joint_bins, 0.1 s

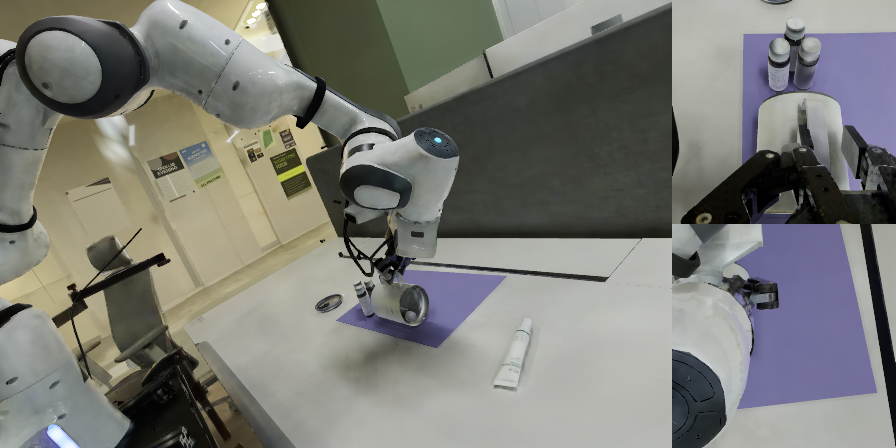R joints -35 51 17 -95 33 123 43, 608 -72 106, 2 69 -72, 100 0 2, 30. Camera 180 -693 407, 48 86 -19, 77 -51 -39

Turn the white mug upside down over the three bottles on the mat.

137 122 123 121 123 139 137 86
